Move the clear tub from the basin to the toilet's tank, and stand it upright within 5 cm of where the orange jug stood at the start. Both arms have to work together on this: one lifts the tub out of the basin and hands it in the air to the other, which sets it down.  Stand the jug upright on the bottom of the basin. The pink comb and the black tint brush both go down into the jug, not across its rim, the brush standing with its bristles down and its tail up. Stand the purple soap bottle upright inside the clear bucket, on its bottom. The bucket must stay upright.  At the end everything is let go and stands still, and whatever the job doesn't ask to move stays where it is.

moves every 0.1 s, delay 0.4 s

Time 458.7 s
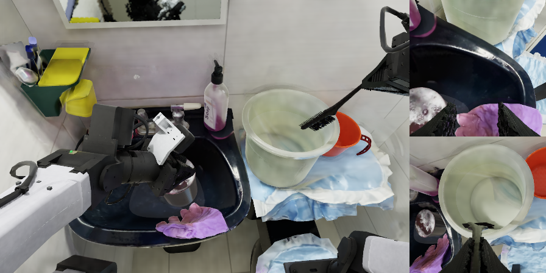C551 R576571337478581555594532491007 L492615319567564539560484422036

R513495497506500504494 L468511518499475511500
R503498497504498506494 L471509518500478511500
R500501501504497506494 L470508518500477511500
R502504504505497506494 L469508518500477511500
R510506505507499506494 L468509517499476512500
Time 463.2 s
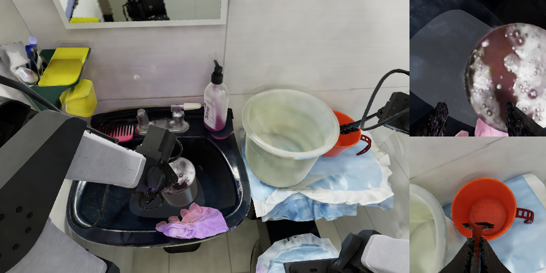C551 R603602349504568573594523473007 L470650330494591541578479559049

L496500500
hold
hold
hold
hold
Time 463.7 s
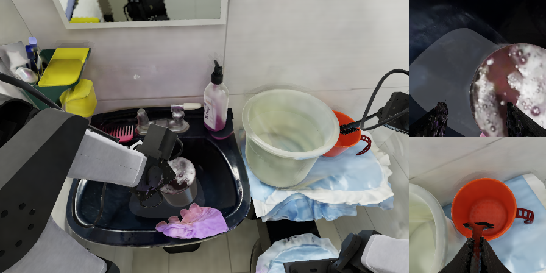C551 R603602349504568573594523473007 L467649331488589543578482560049

R504503505505500497494
R507506510511501495494
R507519511515501494494
R507524512519502493494
R507525510519502494494
R506524511518501494494
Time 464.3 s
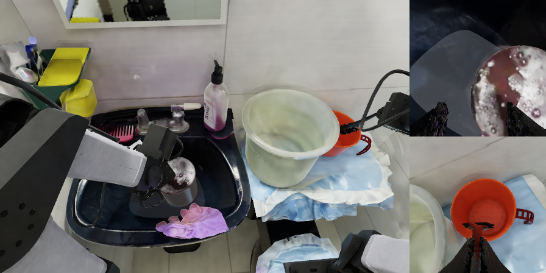C551 R604604349505567574594522474007 L467649331487589543578482560049

R507511512515500495494
R506507511512500497494
R505505509509500498494
R502511506505499500494
R500516502
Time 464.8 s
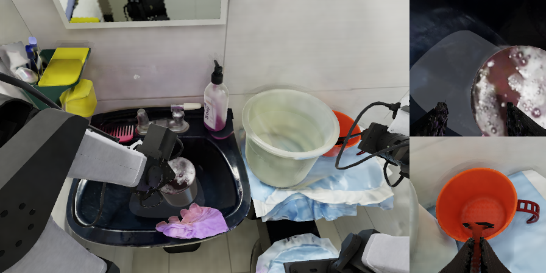C551 R603622348509559580594522473007 L467649331487589543578482560049

R500510502502499501494
R500504501502499501494
R501499503502499501514
R501499503502499501508
R499503501500499502525
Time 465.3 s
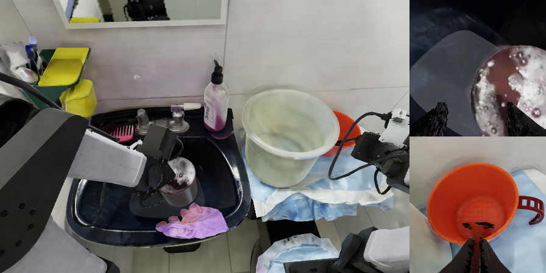C551 R603627349510556582594522474007 L467649331487589543578482560049

R497506499499499503517
R493502489496497505511
R489499480493496507500
R490480470494496506500
R493463466496495504500
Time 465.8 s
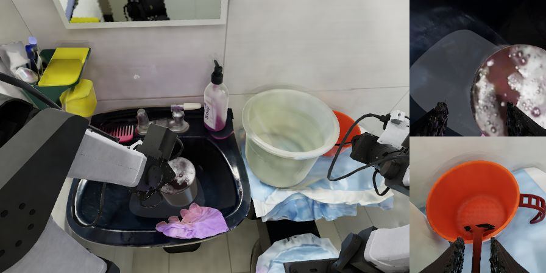C551 R603627349509556583594522474033 L467649331488589543578482560049

R498459473498492500500
R499463482498488498500
R500484491495481497500
R502495498493476495500
R504501502492473495500
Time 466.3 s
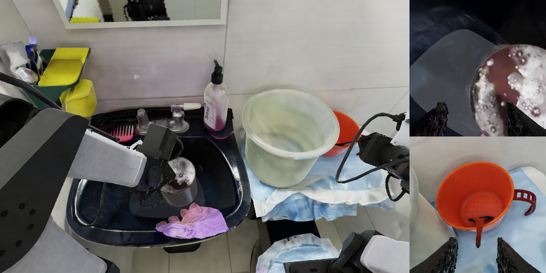C551 R605613341509554584595521476034 L467649331488590543578482560049

R505502503492472495500
R505500503493471495500
R505500502493471495500
R505502502492471496500
R504503501492472496500
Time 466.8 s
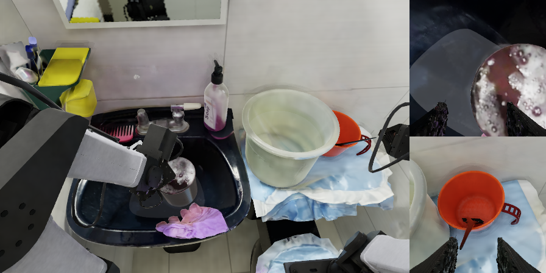C551 R611609341495561579599511498034 L467649331488590543578482560049

R504507501492472497505
R504510500491473498505
R505515499490473498505
R505519498489474497500
R504523497487474497500
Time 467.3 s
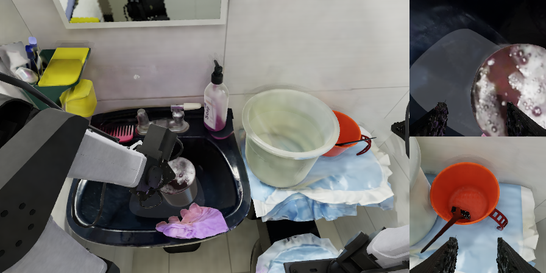C551 R618608347480570569596499529037 L467649331488590543578482560049

R504526498487474497500
R503527498486474498500
R501527498486473499500
R501527498486474499506
R500526498486477500506
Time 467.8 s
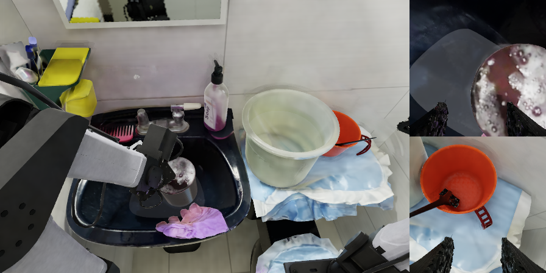C551 R626613351471577557584492554040 L467649331488590543578482560049

R495521493488483502500
R493520491488485504500
R493518491488487504500
R495518493489488504500
R493519491489489505500
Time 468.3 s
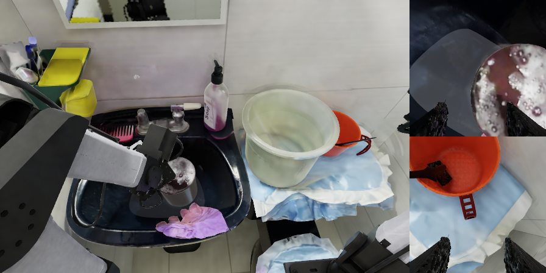C551 R631620357466585540564490576046 L467649331488590543578482560049

R491516489489491506500
R491515489490493506500
R491515489490493506500
R491515490490493507500
R491516491490493506500
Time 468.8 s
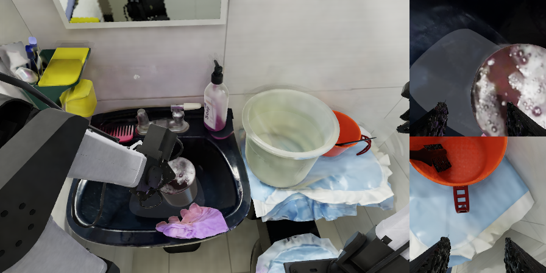C551 R634623360466588533554490583046 L467649331488590543578482560049

R489515488490494507500
R487513485490496508500
R487511485491497508500
R488511485491498508500
R488511486492498508500
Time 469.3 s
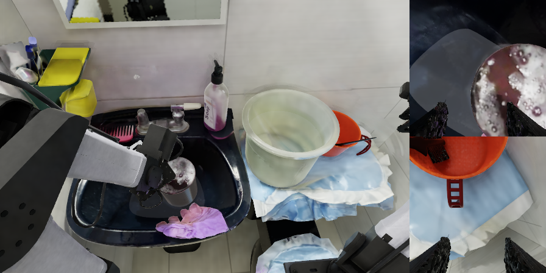C551 R636625361467590529549490587046 L467649331488590543578482560049

R488511486492499508500
R488509487492499508500
R490505489494499506500
R493500492496500504500
R495498494498500502500
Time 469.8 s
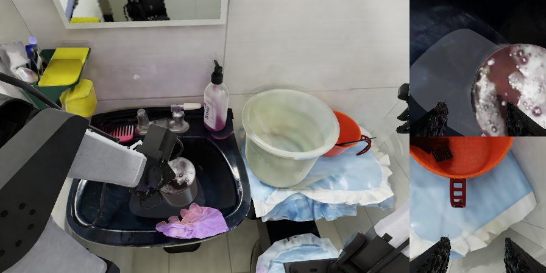C551 R634627360464590525547495588046 L467649331488590543578482560049

R498498497
R499499498
hold
hold
hold
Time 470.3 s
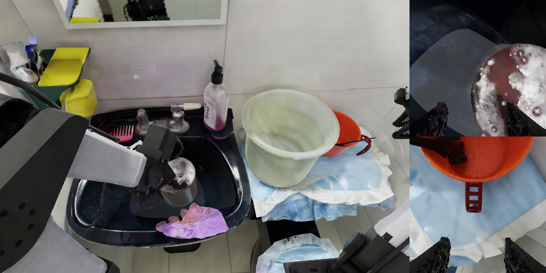C551 R632628358460589521547500588046 L467649331488590543578482560049

R501512504499502495500 L503507510503500499500
R502525509499503490500 L506514520507500499500
R497534513499503487500 L505524522507500499500
R494532520501502484500 L504527521506500500500
R498518523504502484500 L503519519506500500500
R502510523506503486500 L502515518505501501495
R503508521507503490500 L501513518505501501495
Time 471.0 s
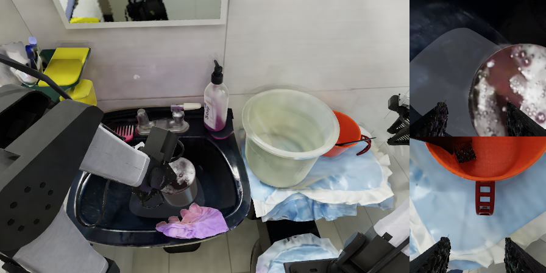C551 R629638355460590514547507588046 L468655332488590543578482560049

R501510516505502494500 L500516517504501501494
R499512514505502495500 L499516517503500501500
R501507513504502496494 L499507517504500501500
R502505510503502497494 L500500516504500501500
R505500511504502497488 L500496514504500501475
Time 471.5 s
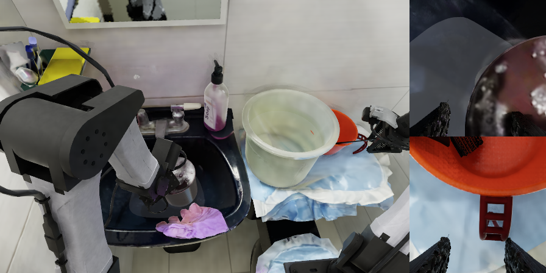C551 R623647358467594512546505589046 L468666333487590541579484559045

R505500510504502497491 L499496512503500501475
R505501510503502497484 L499497511502500501468
R505501509503502497488 L497499507501500502481
R504501509503502497481 L497501504499500502489
R504501509503501497486 L496502501498500503489
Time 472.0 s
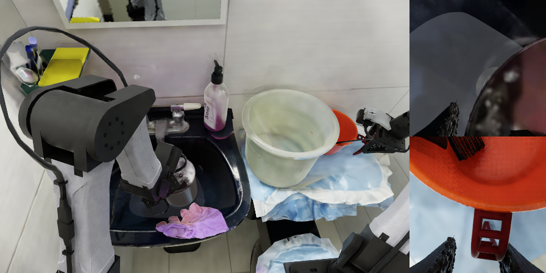C551 R622649359468594513546504589033 L469669335488590543579482559020

R503501508503501497479 L490493492495499506489
R503502508503501498479 L485484483492499509490
R502501506502501498479 L481473475492499511490
R502501506 L480465468493500511490
R502501505 L481460467496500511490
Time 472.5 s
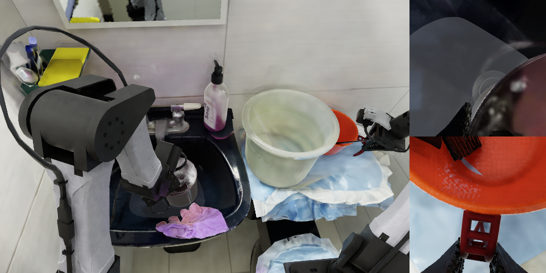C551 R622649359468594513547504588022 L468669335487590542579484559012

R502501503 L485467478499500508490
R504498502502498500490 L488466481499503507490
R506494501502498501490 L488465479498506507490
R507491500502497502490 L487459474498508507490
R507491500502498502490 L489468479498507506490
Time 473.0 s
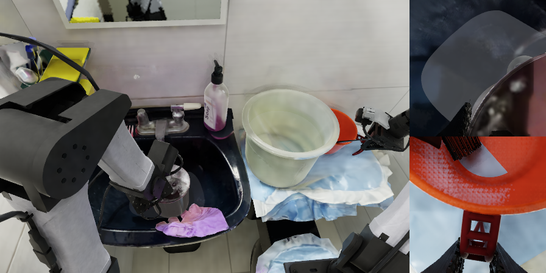C551 R622649360469594514548503588022 L462659323478592534580497560012

R511485499503497503490 L490467484497510504490
R513481495502498505490 L491464487496513503490
R517475494503498507490 L493456488496517500490
R518467491503503509490 L492442493498520498490
R514462489503506511490 L494430500500524496490
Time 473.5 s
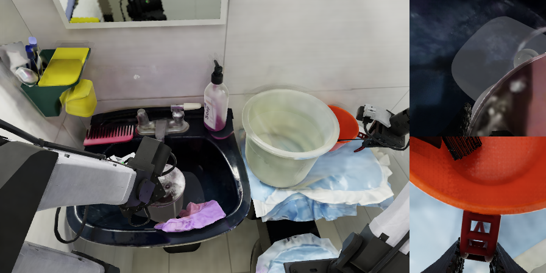C551 R624648362471594517546498589022 L460648319478591537584498554012

R502453484502512512490 L495419505502527495490
R490444479502516513490 L497414507504529494490
R480430474502519513490 L498416507504529495490
R478437478502514512490 L504442502503523496490
R478433477502515511490 L506443503504522496490
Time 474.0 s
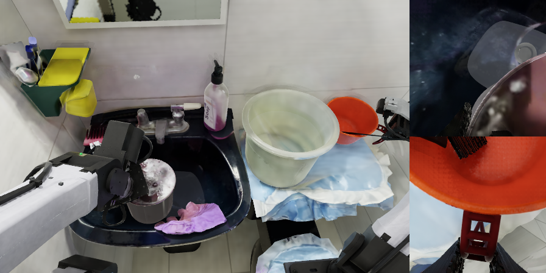C551 R637638362476594525551490585022 L453624317487591539593498535012

R477442476501515512490 L506455503505516496490
R476446472500515513490 L502455507507511496490
R477448473500513512490 L501462511509507496490
R479458477500510511490 L504471509507505496490
R479464480500508511490 L505477508506503496490
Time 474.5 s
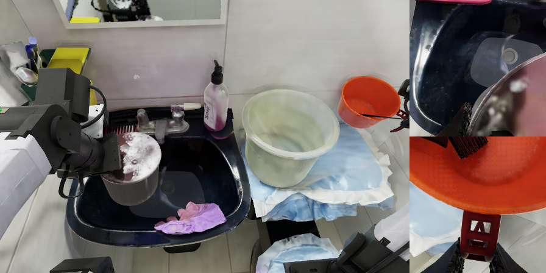C551 R636618359482592535566485574022 L449605319497591542599496515012

R480468482500507511490 L506478508507503496490
R481468482501506510490 L506478508508502496490
R483467483501505509490 L505478509508501497490
R484468485502504508490 L506478509509501497490
R484471486502503508490 L505478509509501497490
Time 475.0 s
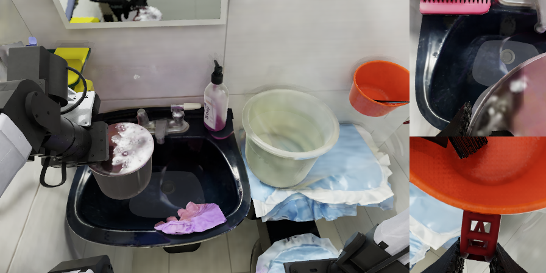C551 R634608355484591537573485567022 L448602320499591542599496513012

R486472488503502506490 L505478510509501497490
R488471489503502505490 L505480509508501497490
R488470489504501505490 L504485506506501498490
R489470489504501504490 L502491503505500498490
R489473489503501505490 L501495501503499499490
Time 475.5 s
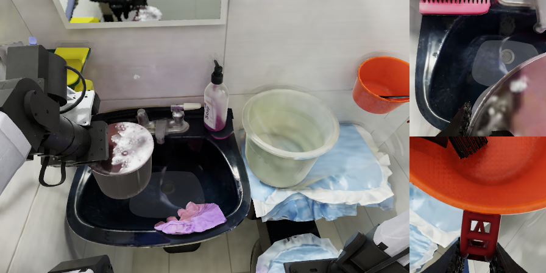C551 R633604353485591538576486563022 L448600320499590543599495512012

R489475490503501505490 L500497501
R489477490502500506490
R488478490502500506490 L499500502
R489478490502500506490
R488480490502500506490
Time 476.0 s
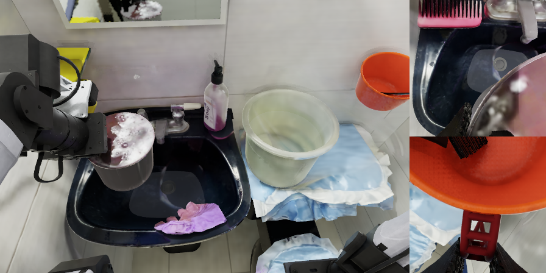C551 R633601353487591540577484562022 L450596321502588548599492511012

R488482491502500505490
R488487493501499505490
R489494495499499504490
R493501496498499504490
R496505497498499502490
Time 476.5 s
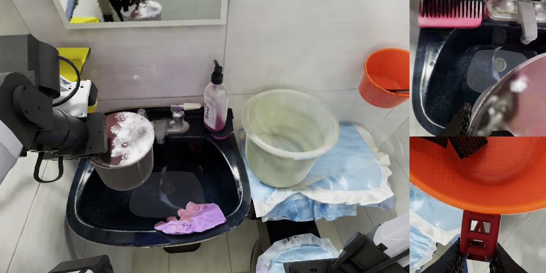C551 R633597352486590542578483561022 L450596321502588548599492512012

R498504498
R500504499
R501504500
R501504500
R501504500
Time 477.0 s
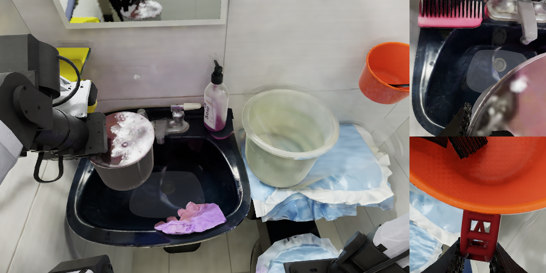C551 R630594351483589542578486561022 L450596321502588548599491512012

R501504500
R501504500
R501504500
R501503500
R501503500
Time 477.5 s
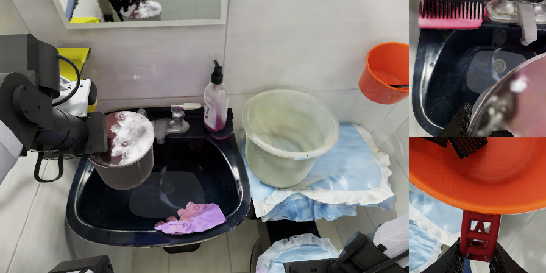C551 R630594350483589542578486562022 L449596322502587548599491512012

R501503500
R494504496498498500490 L500501499
R487505492498496500490
R475503486497494499490 L500498497499501500490
R467496481498492498490 L499494496
R472488486500492496490 L500494496498501500490
R470486486500491495490 L500492495
R467491482498491496490 L500494493496501500490
R460495476496491498490 L500495490495502500490
R469494481496493497490 L500498490495502500490
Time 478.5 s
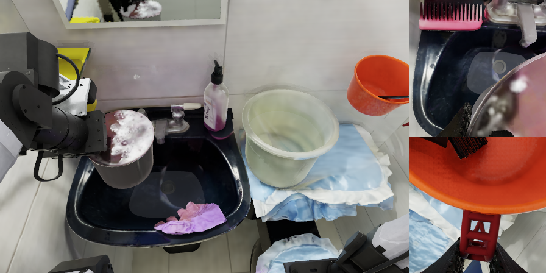C551 R622598345477590538574491567022 L449594323501587550599492512012

R469493480496493497490 L500498490495501499490
R467495478495493498490 L500499491495501499490
R460496473494492498490 L500497491496502499490
R470495478495493498490 L501499491496502499490
R469495479496493498490 L502501491496502499490
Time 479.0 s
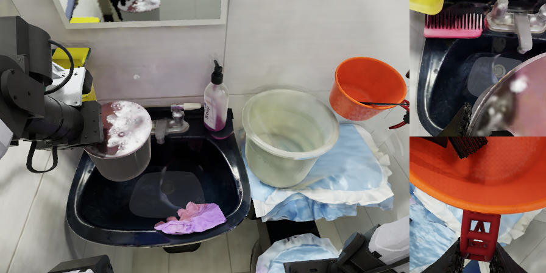C551 R610595340475590535567489573022 L449591324501586551599492512012

R466496479495492498490 L503503492496502499490
R458497476494490498490 L503503492496502499490
R455494478495489498490 L503503492496502499490
R455494479496489498490 L503503492496502499490
R458496481495489498490 L503503492496502499490
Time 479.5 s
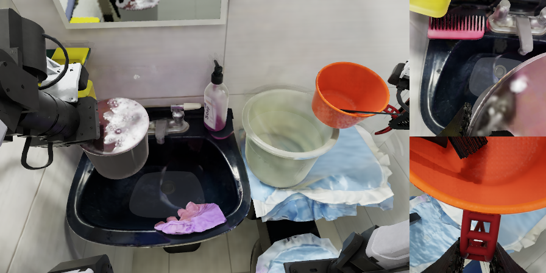C551 R596594334473591531559491580022 L448589324500586551599492513012

R458497486495489498490 L503503492496502499490
R458497490496488498490 L503503493497502499490
R466498492497490498490 L503503495498502499490
R467501496498491498490 L502502497
R466504500499491497490 L502501498
